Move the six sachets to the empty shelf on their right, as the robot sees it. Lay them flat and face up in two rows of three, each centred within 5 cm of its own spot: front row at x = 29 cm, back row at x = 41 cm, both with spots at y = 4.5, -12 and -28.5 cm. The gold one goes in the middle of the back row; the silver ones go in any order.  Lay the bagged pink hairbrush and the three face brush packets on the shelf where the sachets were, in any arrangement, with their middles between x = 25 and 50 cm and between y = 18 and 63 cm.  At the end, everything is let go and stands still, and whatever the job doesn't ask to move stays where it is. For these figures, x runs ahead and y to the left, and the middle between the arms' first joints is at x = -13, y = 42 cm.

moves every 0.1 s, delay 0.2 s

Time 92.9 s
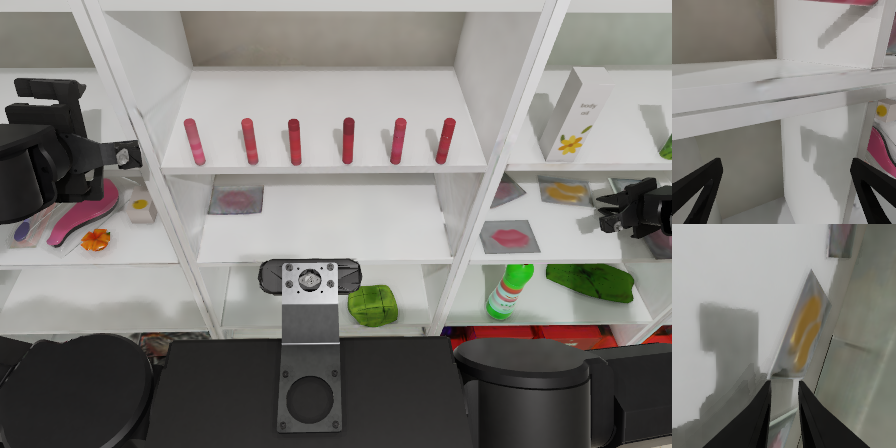C550 R633673411467564570472423558020e631621305 L417595370500536593498593464099e352608296

R500502499
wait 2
R501498497
R502496494
R496492483500502502500
R488489474500504504500
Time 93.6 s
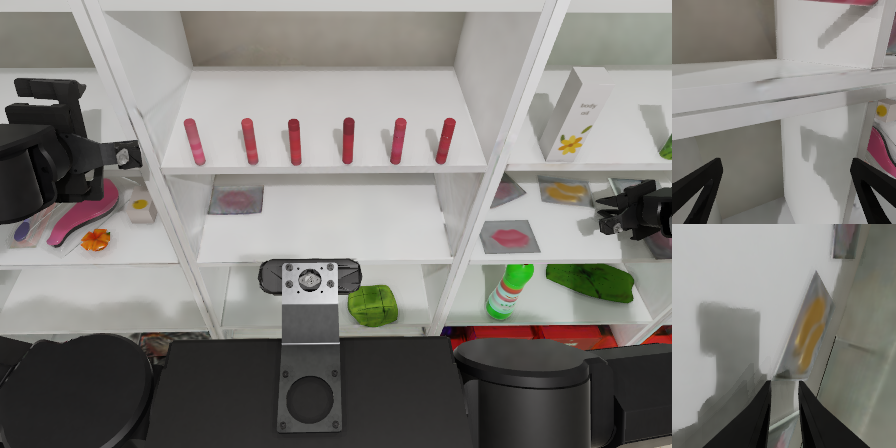C550 R633674410467564569472423558020e631620304 L417595370500536593498593464099e352608296

R476491466498504505495
R465490468500504507495
R457493466499504507492
R454497462497504507500
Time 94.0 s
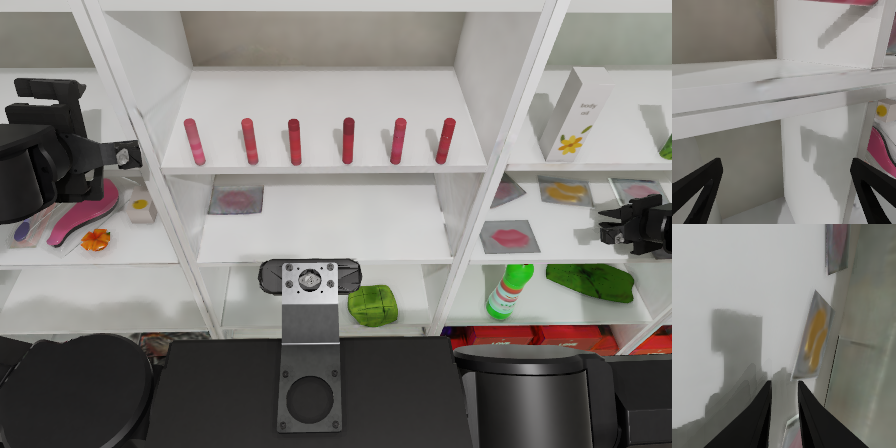C550 R628671400468562572486422561018e633610296 L417595370500536593498593464099e352608296

R450502458496504508495
R446502458497505510500
R441503461496505512500
R437503464495505513500
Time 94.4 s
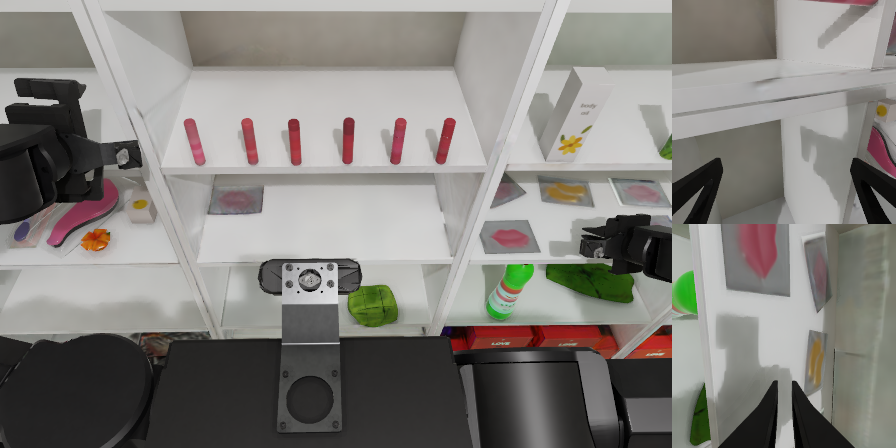C550 R614668387469558576502421561009e631593290 L417595370500536593498593464099e352608296

R432502470497505513500
R430501473497505513500
R426501479496505515492
R423501484496504515492
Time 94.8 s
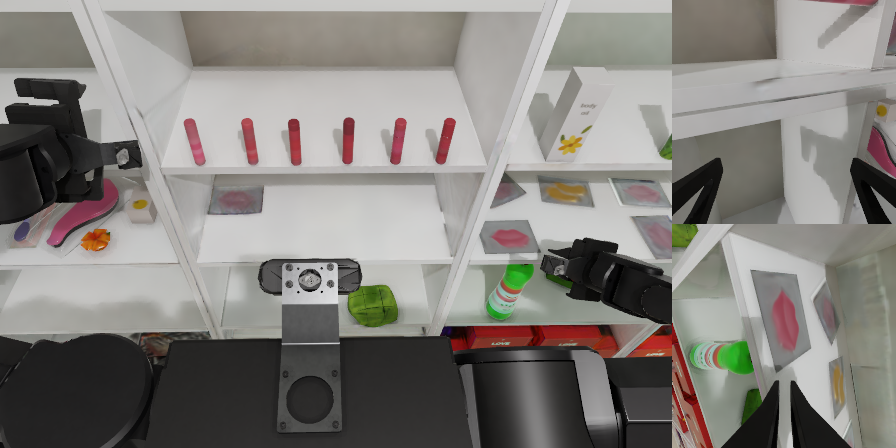C550 R593669375470556577522425563008e630588289 L417595370500536593498593464099e352608296

R419502491497503516500
R421500494498503516500
R424497501499503515500
R426493505500503514500
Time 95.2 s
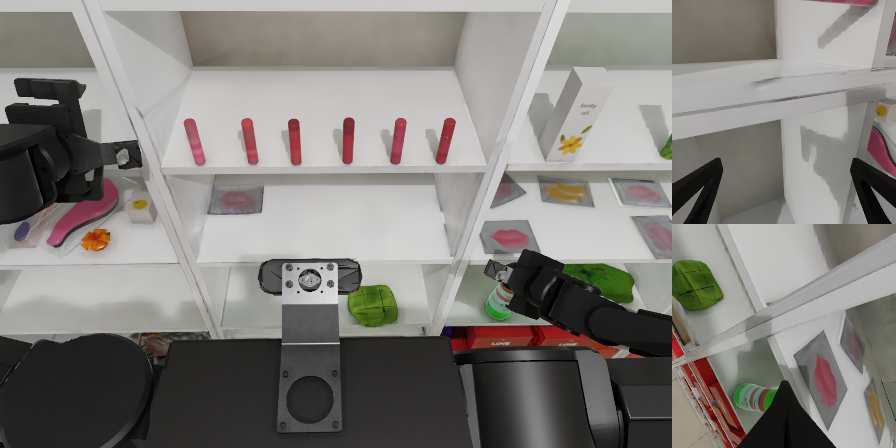C550 R568671369470556577540435564000e631600294 L417595370500536593498593464099e352608296

R428490512501503514500
R430487516502503513500
R433486521503504512500
R433489521502504512500e447586547
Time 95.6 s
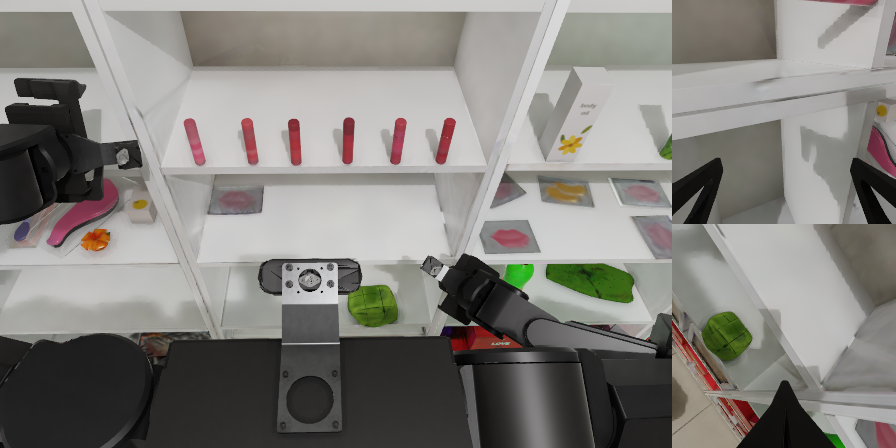C550 R542674369468557576554445564000e628633307 L417595370500536593498593464099e352608296

R434492524502504511500e437576546
R437495528501505510500
R439495532500506508500
R439495533500505508500
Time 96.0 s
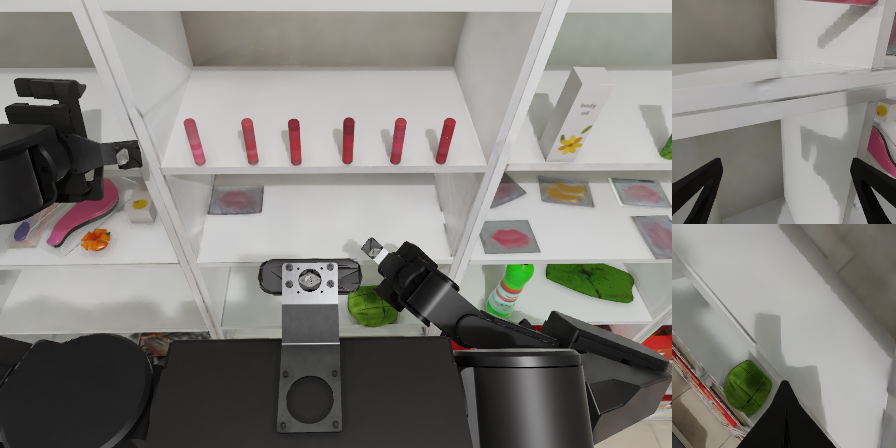C550 R516672375466552578565453560000e606665324 L417595370500536593498593464099e352608296

R438497533500505507500
R441499535500506506500e427522529
R439499536499505506500e427516525
R441499538498506506500
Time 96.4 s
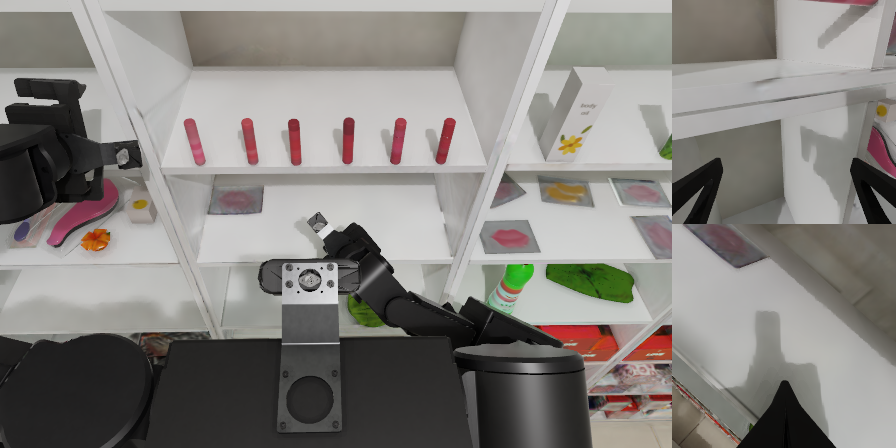C550 R492671385466549581574461555000e579679338 L417595370500536593498593464099e352608296

R446496543499508506500
R449496544498508506500
R455500546496507505500
R460501550495507504500
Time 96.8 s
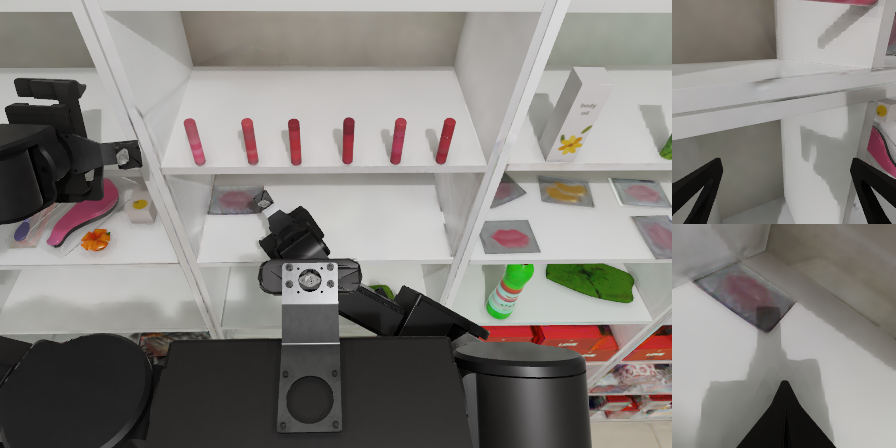C550 R468672396467549581580469551000e552683345 L417595370500536593498593464099e352608296

R474502551493508503500
R483503548492507503500
R493501537495506502500
R498499526497504500500e493480517
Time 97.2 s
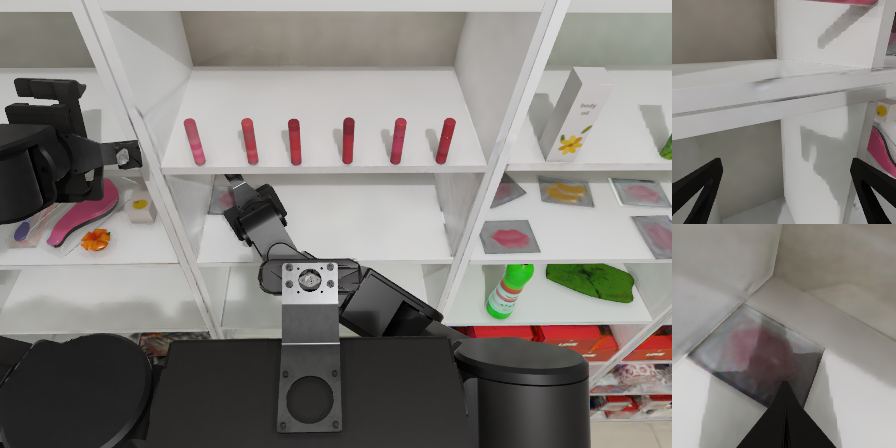C550 R452674412470554579585479547000e534678350 L417595370500536593498593464099e352608296

R498496513e499485513
R500490509503501499500
R501494504
R500496503
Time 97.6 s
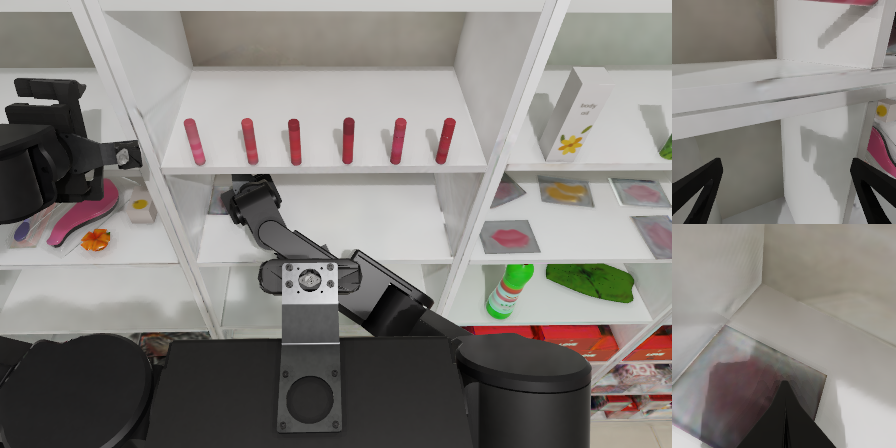C550 R450675419472557577588483545000e530674354 L417595370500536593498593464099e352608296

R500496503
R500496502
R500497502
R500496502
R500497502
R500497502
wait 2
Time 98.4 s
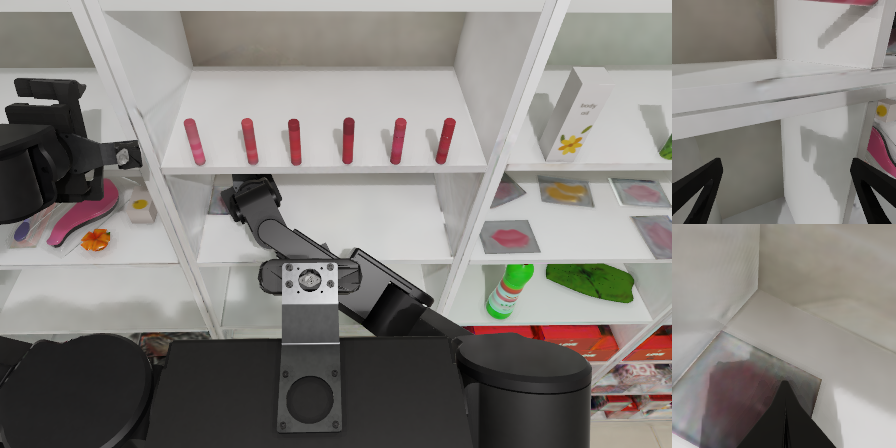C550 R451674420473556578588482544000e530673355 L417595370500536593498593464099e352608296

hold
R500501500
R500503500
R501508501
R501513501e505497503
R501519500e506498503
R504519502
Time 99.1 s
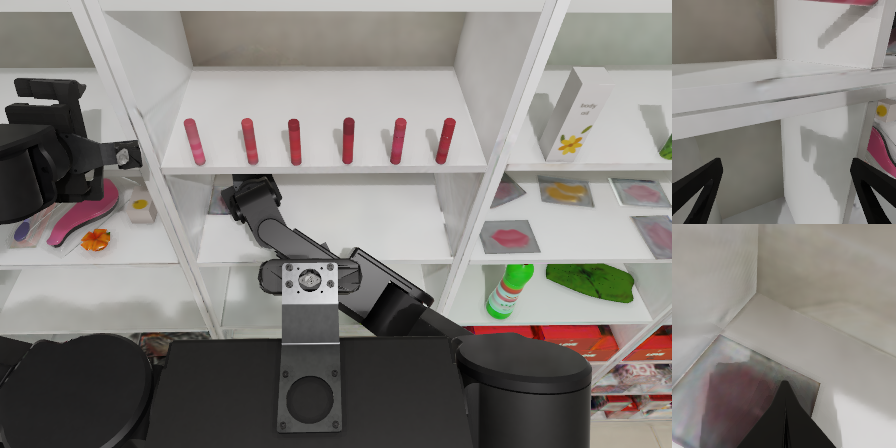C550 R450674421472555579588483543000e530673355 L417595370500536593498593464099e352608296

R506513504
R505514502
R505513501497501499500
R506513500497501498500e505499502
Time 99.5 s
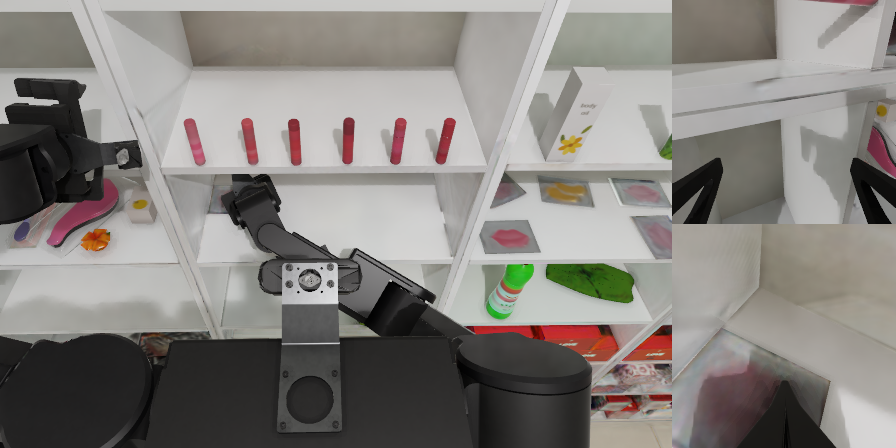C550 R450677421471554579588482544000e531672355 L417595370500536593498593464099e352608296

R505512500497501498500e505499502
R505513499498500497500
R508513499497500498500
R511513499497501499500
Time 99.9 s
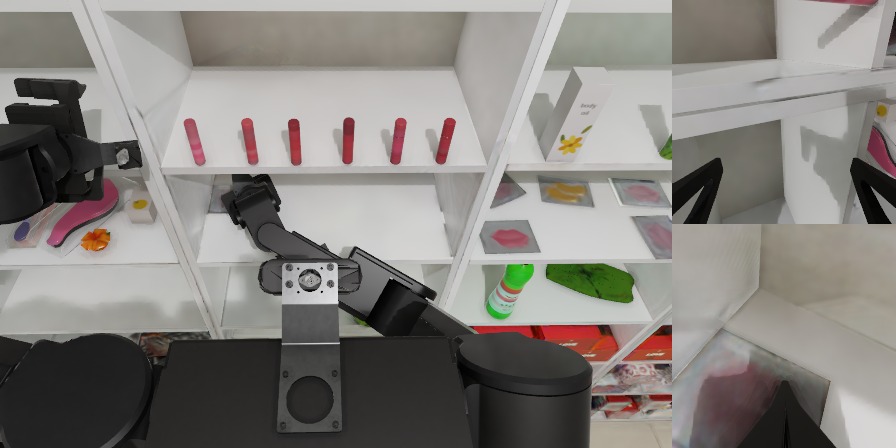C550 R450677421472554579588482544000e532672356 L417595370500536593498593464099e352608296

R519511498
R525511496e524503499
R523511486499501500500e524507496
R517510476501501499500
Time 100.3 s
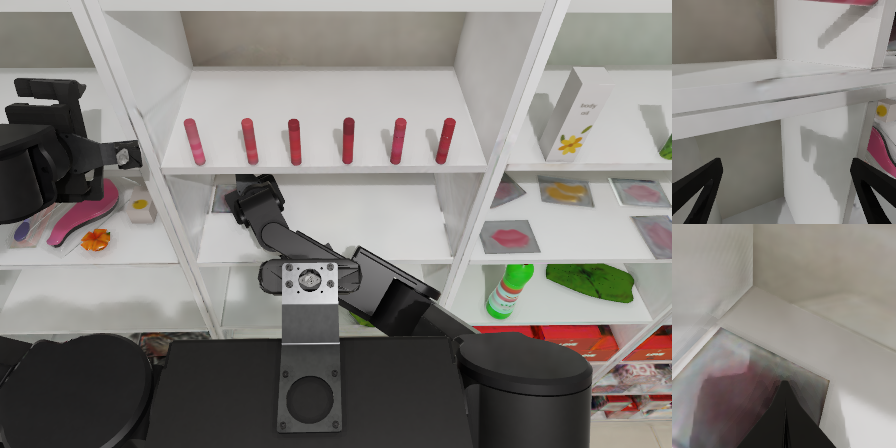C550 R453677422472554579588482543000e534672356 L417595370500536593498593464099e352608296

R510511467
R504512460499500501500
R504511458501500502500
R504511456500500502500
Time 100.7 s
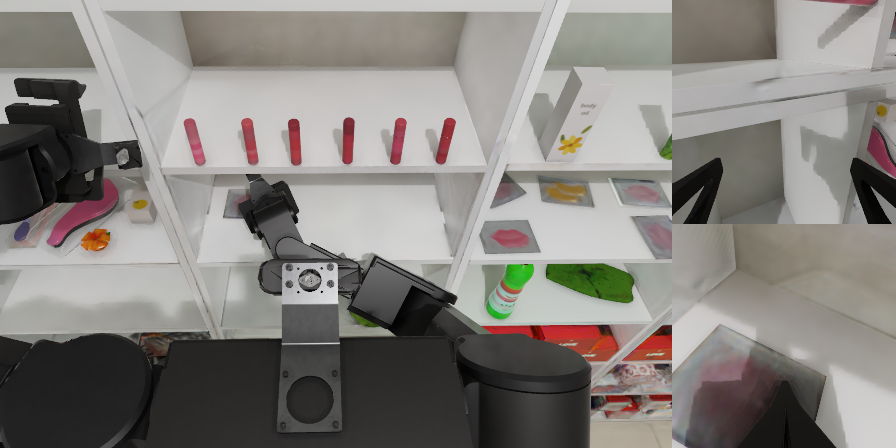C550 R460677415475551582590480540000e541674355 L417595370500536593498593464099e352608296

R507511455500500501500
R506511454500499501500
R506511453500500502500
R506511454500500502500
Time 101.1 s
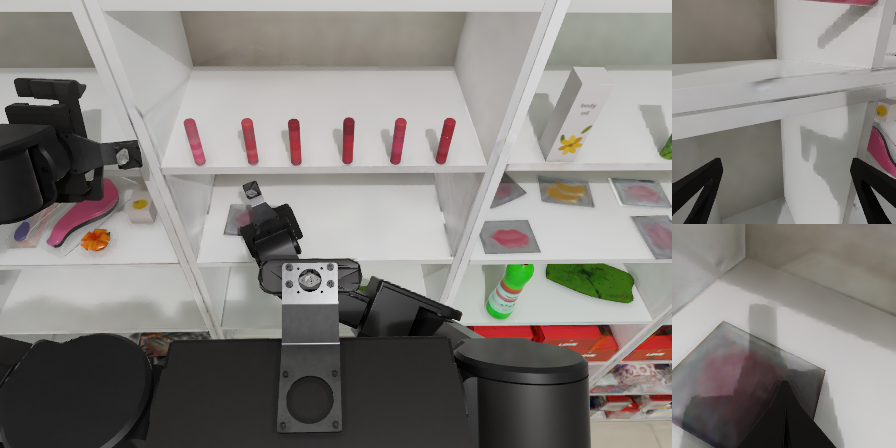C550 R463677402476547585591480536000e543680349 L417595370500536593498593464099e352608296

R505512458
R506511462499499501500
R505511472e502519473
R502512479497500500500e499518474
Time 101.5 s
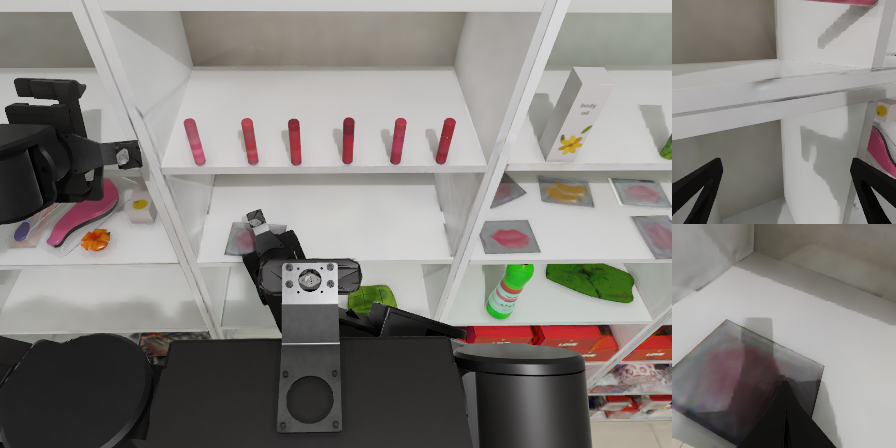C550 R466677388477542588592480534000e545686342 L417595370500536593498593464099e352608296

R502511488496501501500
R500511492495500501500
R499511493495500500500
R499511493496500500500
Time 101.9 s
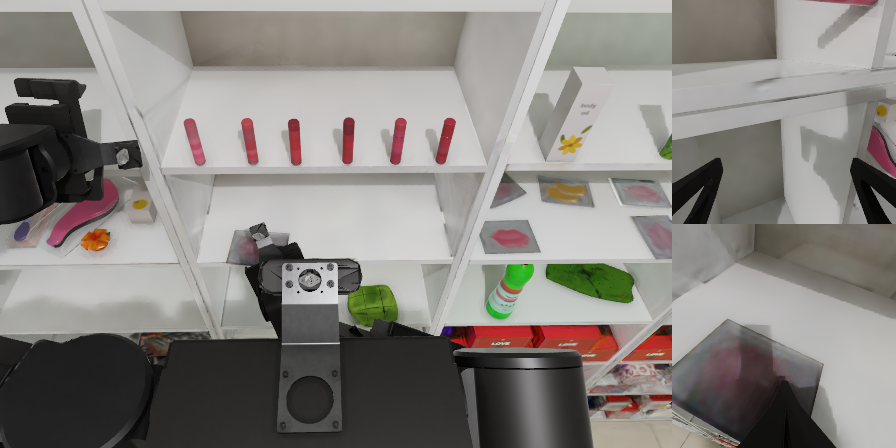C550 R468677383477540589593480532000e546690337 L417595370500536593498593464099e352608296

R499511493496500500500
R500511494496500500500
R499511493496500500500
R499511493496500500500
R499511492496500500500
R499511491496500500500
R499511487496499500500
R499511483496499500500e496514477
R498508485496499500500e494514476
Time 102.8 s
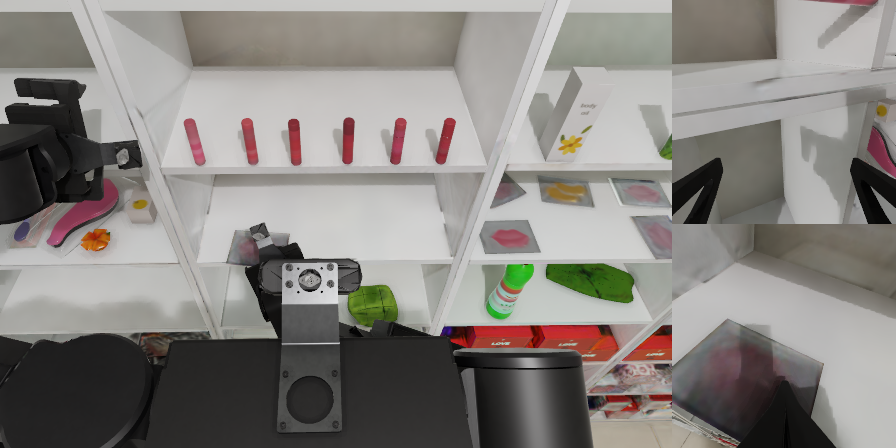C550 R468677383478540589593481532000e545690336 L417595370500536593498593464099e352608296

R499507489494500502500
R499496496496500500500
R499487498497499499500
R500486496501494492500e501500500
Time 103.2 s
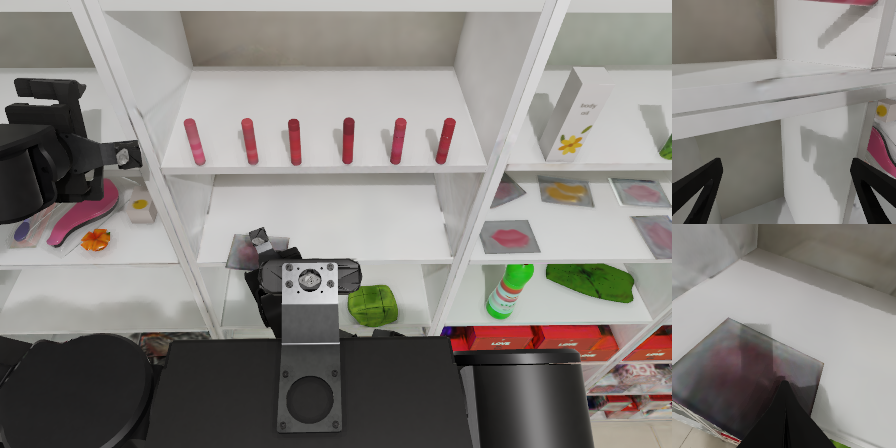C550 R468677380477542588592480533000e545693332 L417595370500536593498593464099e352608296

R500487493505488486500e511498502
R506490490506486484500
R509495490507486481500
R507493490509485480500e524490511
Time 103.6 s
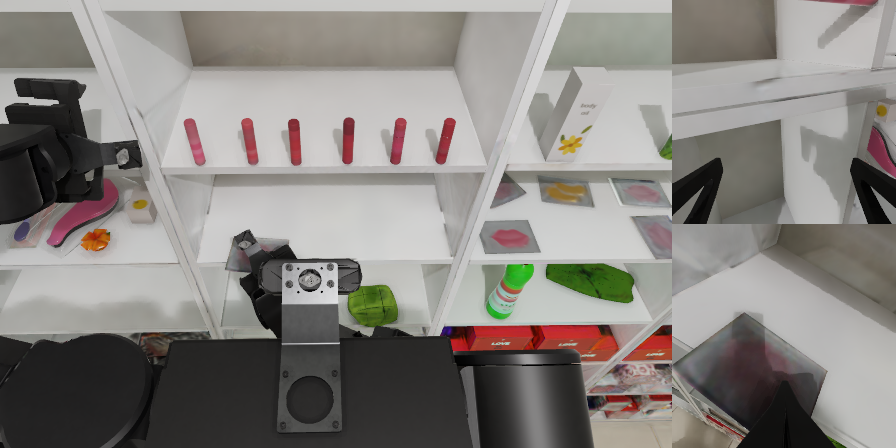C550 R467675377474545586583464543000e546692333 L417595370500536593498593464099e352608296

R502492487508483481500e519493506
R504494486507484482500
R507494488509485481500
R505492488510484480500
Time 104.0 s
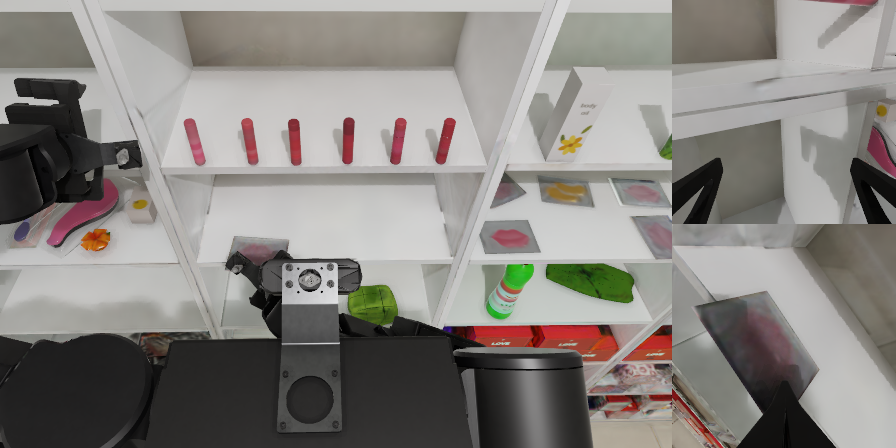C550 R469675373469544584556437553000e555688338 L417595370500536593498593464099e352608296

R504493486510483480500e516486512
R504494486511483480500e515488509
R505495486510484482500
R504496490514486484514
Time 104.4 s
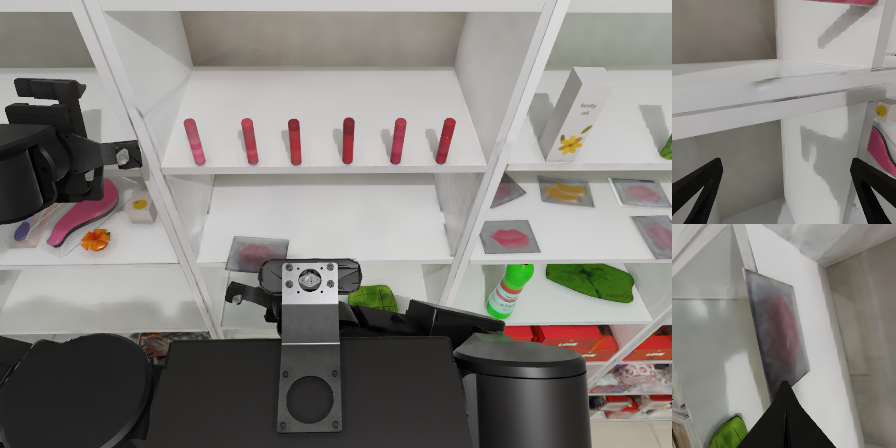C550 R471675369464543583520417551000e562681345 L417595370500536593498593464099e352608296

R503498491517488488509
R502508490519492493524e514508485
R502512492522495498516e515516476
R498521499511498500516
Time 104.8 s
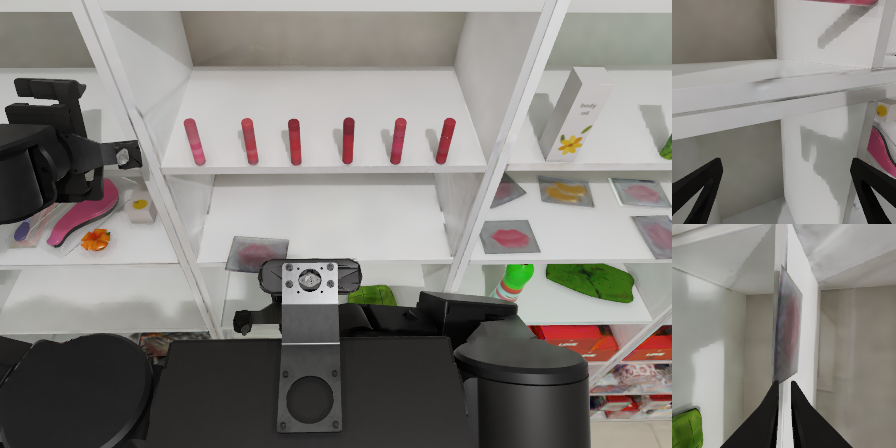C550 R472674367458529586495405530012e566676348 L417595370500536593498593464099e352608296

R493522512506499498507
R491508521505500500500
R490503521503500500500
R490496516503500501500e493500503
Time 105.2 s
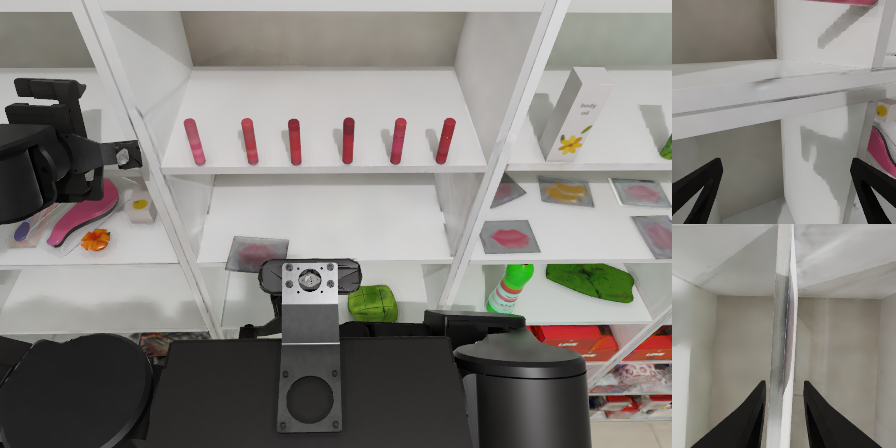C550 R471679369455513588494401511028e569679344 L417595370500536593498593464099e352608296

R491494510502500502500e493502501
R496494505501500503472
R497497501500500502472
R498497500500500501485
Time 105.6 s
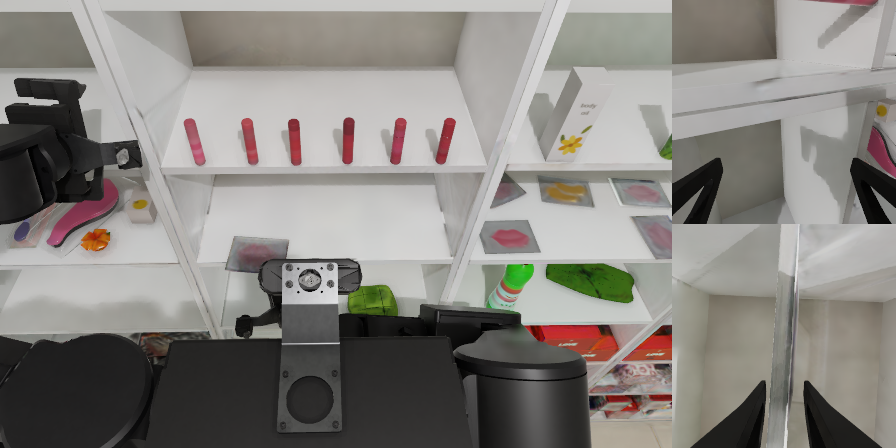C550 R468680374455510589494401508022e568678345 L417595370500536593498593464099e352608296

R498501499
R498501499
R498501499
R499498498
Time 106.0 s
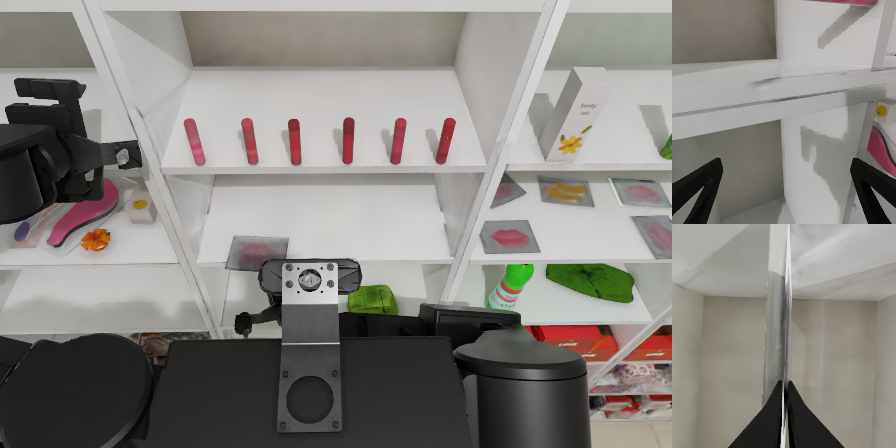C550 R468678375455508589496400507004e567678345 L417595370500536593498593464099e352608296

R499495498
R499488495
R499481494
R498479494499499501498
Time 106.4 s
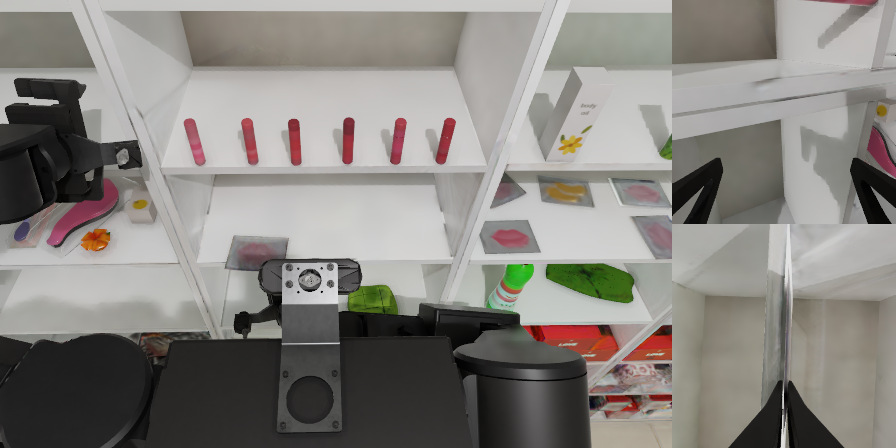C550 R468678374455510589495400508003e567678346 L417595370500536593498593464099e352608296

R497479495
R498482497501499503498
R498486499502499503498
R499489500
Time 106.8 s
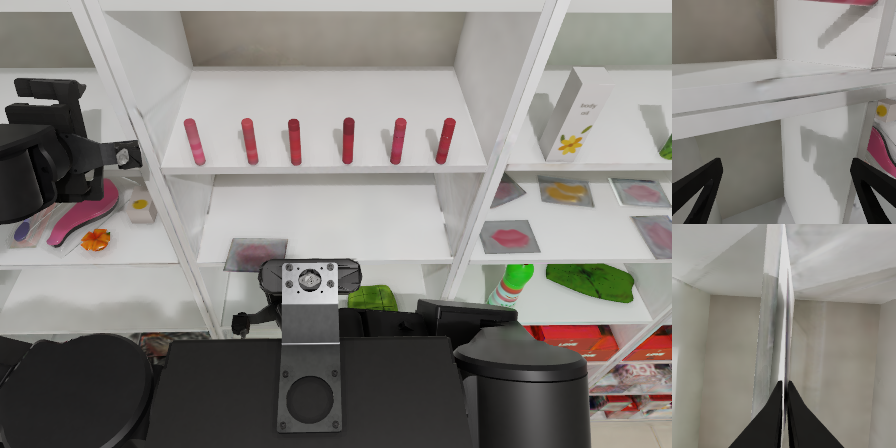C550 R468675372455513588492401511003e566678347 L417595370500536593498593464099e352608296

R499490500
R499490500
R499490500
R499492500
R499495500
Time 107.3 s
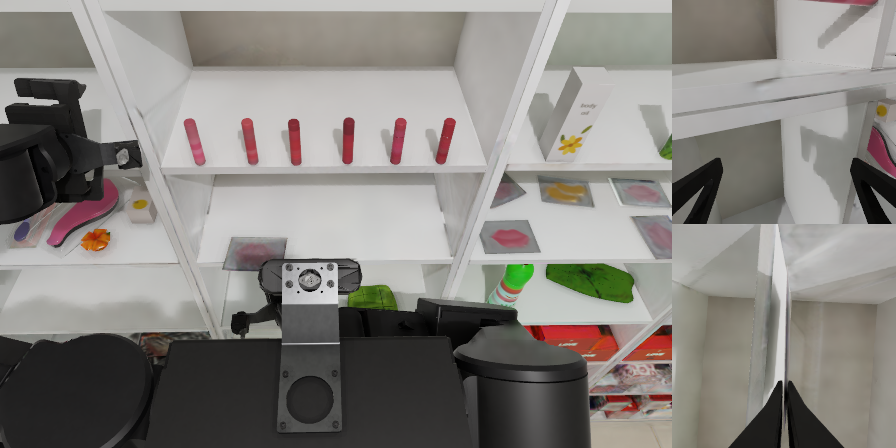C550 R468674372455513588493401511003e566677347 L417595370500536593498593464099e352608296

R500497500
R500498500
hold
hold
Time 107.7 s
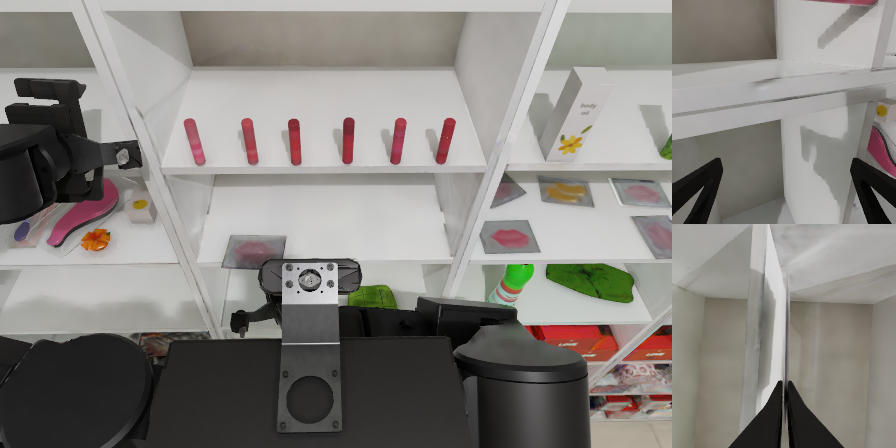C550 R467673372454512588494401510003e566677348 L417595370500536593498593464099e352608296

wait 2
R507500497
R513499494
R532500486499499500498
R549504480498499498498
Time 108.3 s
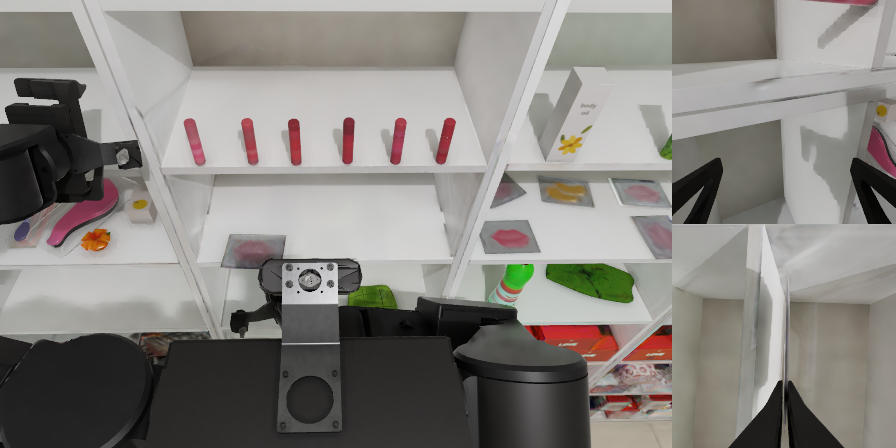C550 R468671371454511588495401509003e568676347 L417595370500536593498593464099e352608296

R561505473497498497498
R560506467496496498498e569484460
R561507464495496498498e570477454
R563507466495498499498
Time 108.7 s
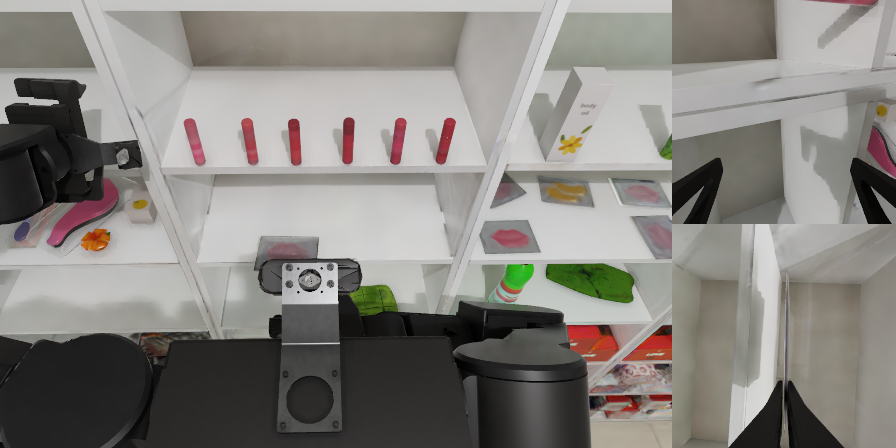C550 R486669367452509587494400508003e586671341 L417595370500536593498593464099e352608296

R563504470496498498498
R563509470494498496498
R564508474495499496498
R565509476495500496498
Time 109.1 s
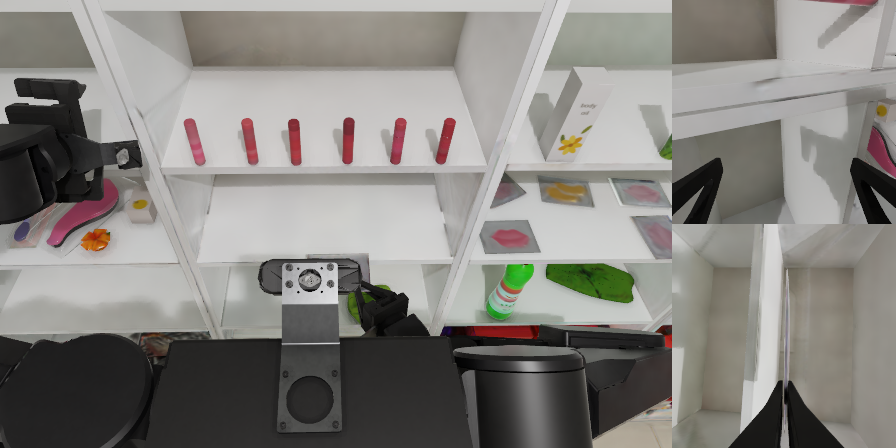C550 R510667357449510585495401509003e612656324 L417595370500536593498593464099e352608296

R566510480495501495498
R568514483494501494498
R571515488494502493498
R574516490494503492498
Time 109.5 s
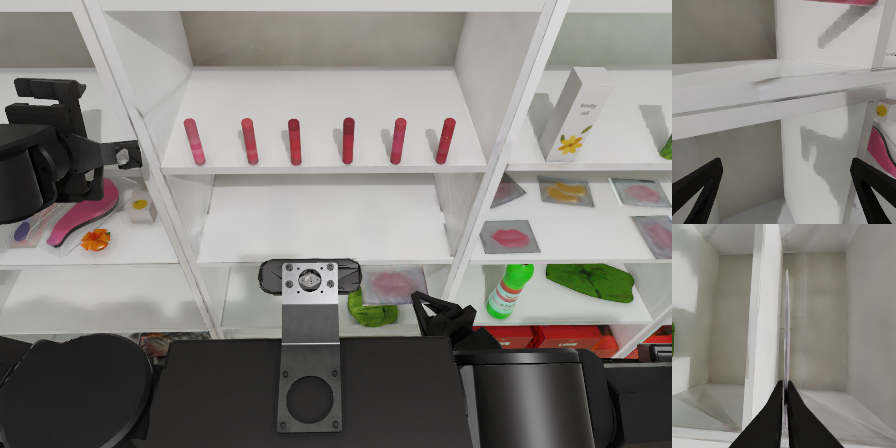C550 R533665350446511584496401510003e629629307 L417595370500536593498593464099e352608296

R574515493494503493498
R575515495494503493498
R576513498495504493498
R576512500494504493498
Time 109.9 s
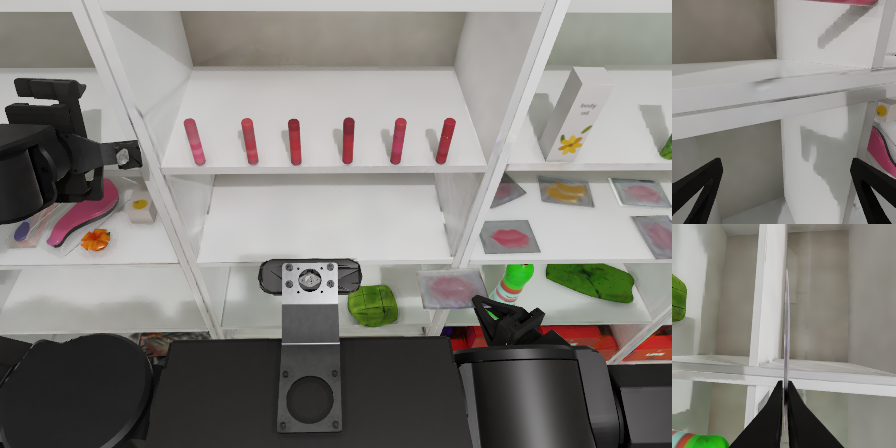C550 R558664349446514583495401513003e632603297 L417595370500536593498593464099e352608296

R574511503494504493498
R572508507496504493498
R569506514497504494498e496485506
R567504520497504494498e497489507
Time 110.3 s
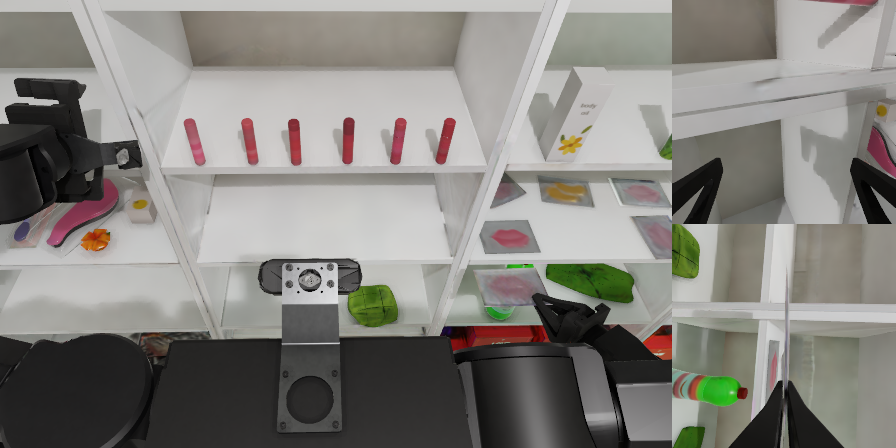C550 R584666352449519584493402518003e630591294 L417595370500536593498593464099e352608296

R561504527497504494498
R556501535498505494498
R550500540499505495498
R545500543500504497498
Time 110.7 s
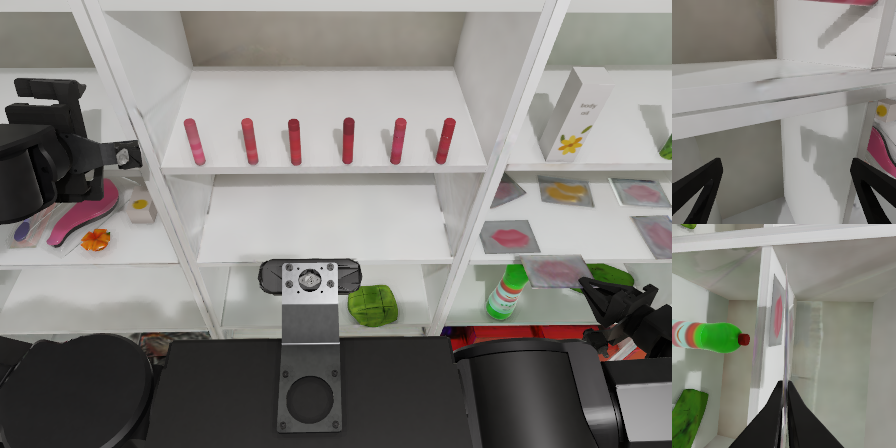C550 R606667362454524585491403523003e630589295 L417595370500536593498593464099e352608296

R541501542501504498498
R541502540500504497498
R534505532499503497498
R528504527501503497498
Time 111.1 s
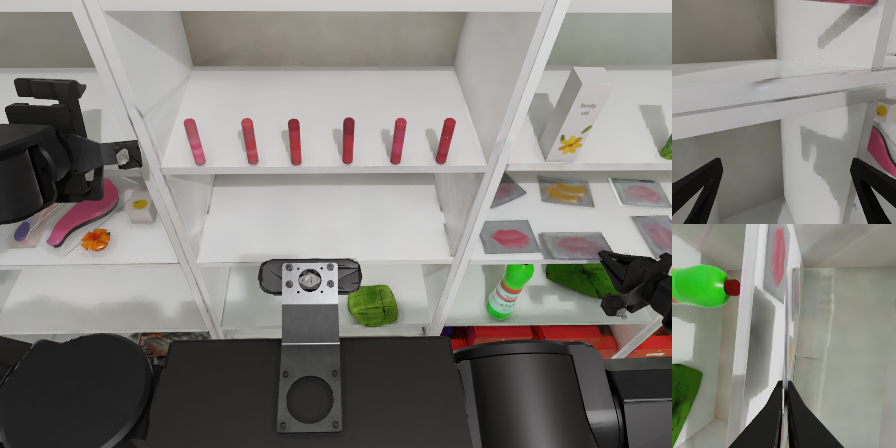C550 R620669378457528586490404526003e631595294 L417595370500536593498593464099e352608296

R519504516500502498498
R514503510
R510502503498501497514
R508502500496501496500
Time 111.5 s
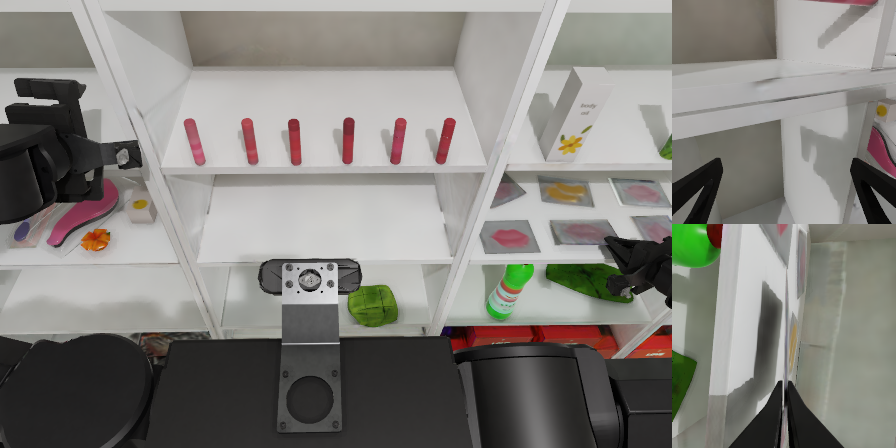C550 R627672387459529586489404527003e632602295 L417595370500536593498593464099e352608296

R507503496490501495511
R507504495485501493500
R509496490488501493507
R510492487492500494507
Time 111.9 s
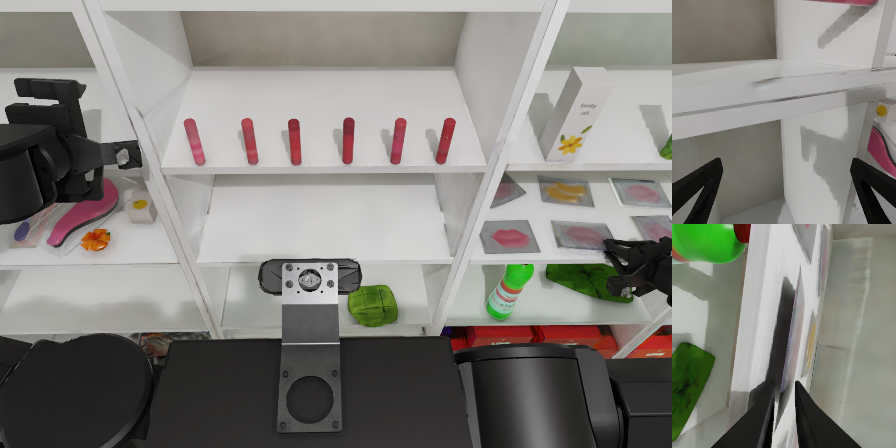C550 R628676386461542582484409539015e632602295 L417595370500536593498593464099e352608296

R511496482494500496505
R511497482
R509500483
R508506483496501499500
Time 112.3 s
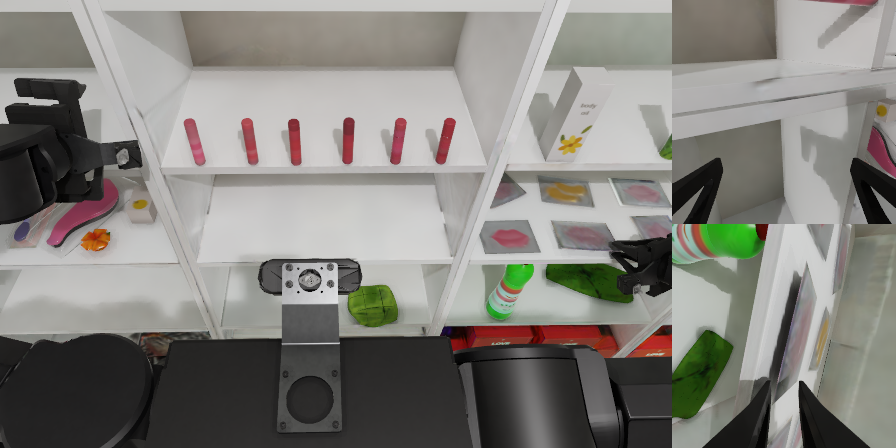C550 R631673383464551578479414546021e631596293 L417595370500536593498593464099e352608296

R505507487497501500500
R505506489497501499500
R505507490496501499500
R504506491497501499500
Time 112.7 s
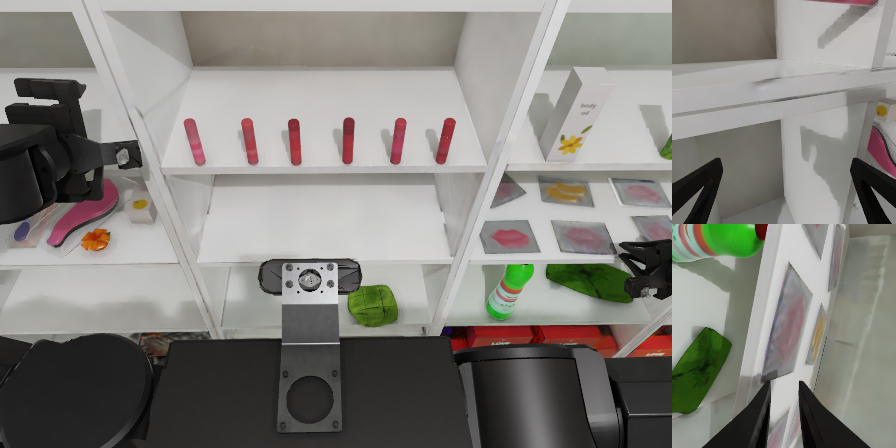C550 R632672381464550579479413545021e631594292 L417595370500536593498593464099e352608296

R504505492497501499500
R504506491497501499500
R504503494
R503503497
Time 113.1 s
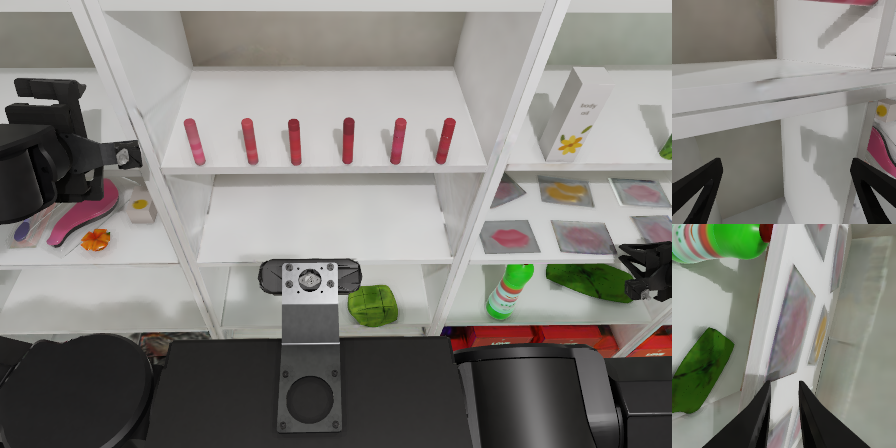C550 R632673380464551578478414546021e631593292 L417595370500536593498593464099e352608296

R501501499
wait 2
R503497496 L498503498500501499500
R504494492 L497506497
R501488480502503501500 L489515492500501497500
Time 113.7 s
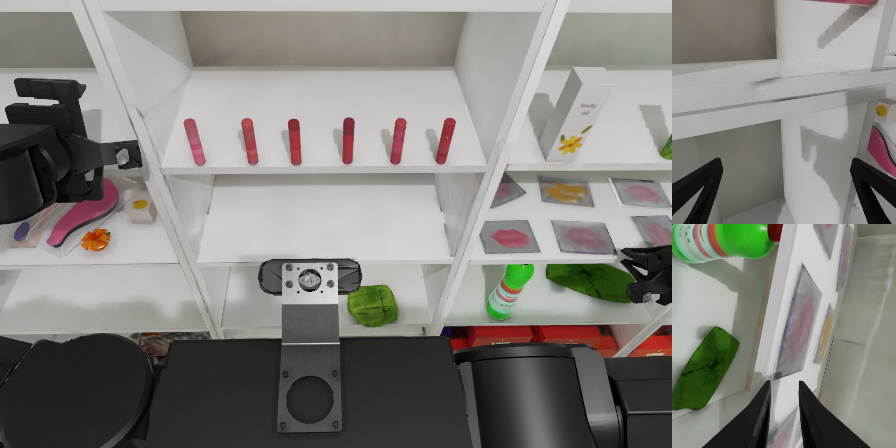C550 R633674379465552578479415547021e631592292 L417595370501536593498593464099e352608294

R495484471505507502500 L489522487500504495500e497493435
R485489463505509502500 L481529482498502495500
R476492464507511505500 L482531482498503495500
R475498474505508506500 L482536481495505494500
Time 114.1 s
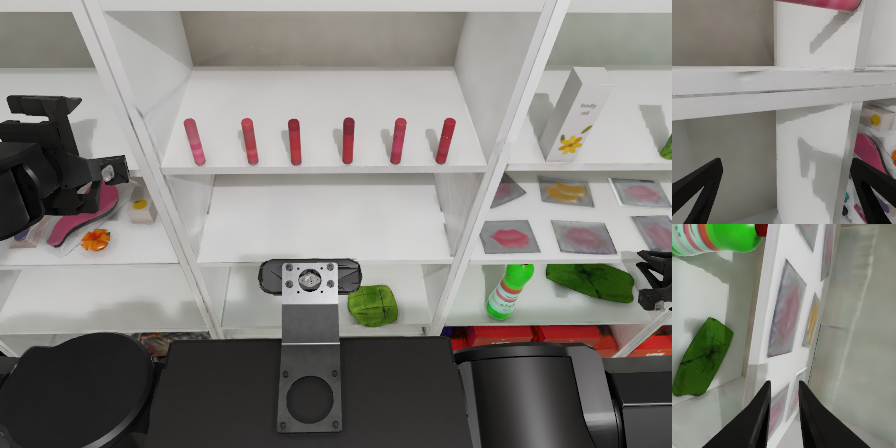C550 R635667372472546584483411542021e629585291 L414599367510533594503594467099e352606278

R480500483503504504500 L481540479492505492500
R490496495503501502500 L474540479488505489500
R496497499 L472542479484507487500
R498496503 L460536483481504488500
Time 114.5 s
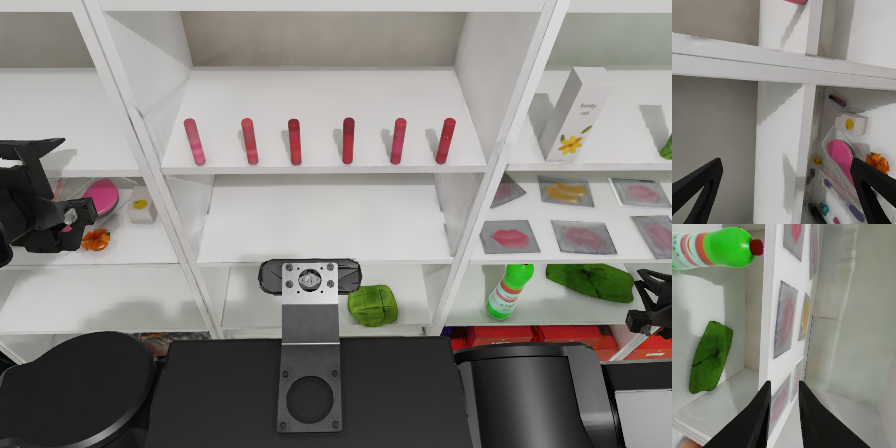C550 R629666362479539590492408538021e627581290 L409611360524535590510592462099e359598251

R498496503 L456532484478503488500
R498496503 L455529487476502490500
R498496503 L454530487473501493500
R499496503 L455527490473500496500
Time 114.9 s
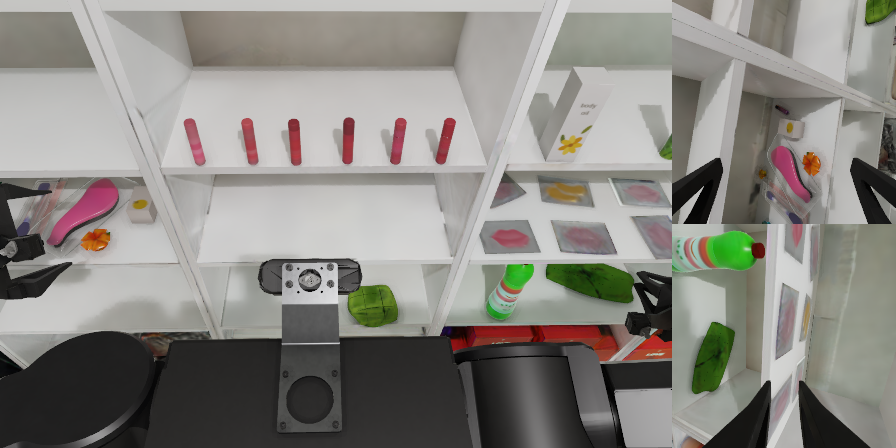C550 R629666361479539590492408539021e627580290 L399627350543553573518574436099e364594242

R499498502 L458524493475500498500
R499499501 L460526497476497500500
L460527500476494501500
L468528507480491499500
